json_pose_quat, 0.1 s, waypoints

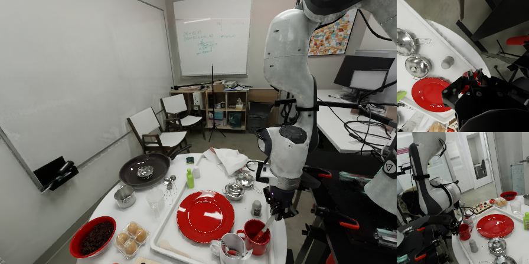R 306 21 117, 1 0 -100, -66 75 -1, 17. Camera 424 463 669, 29 -85 -44, -95 -29 -8
{"arm": {"position": [0.306, 0.021, 0.117], "rotation": [0.002, -0.353, 0.936, -0.002], "gripper": 0.017}}

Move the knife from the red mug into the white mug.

{"arm": {"position": [0.308, 0.023, 0.127], "rotation": [-0.026, -0.352, 0.936, -0.010], "gripper": 0.000}}
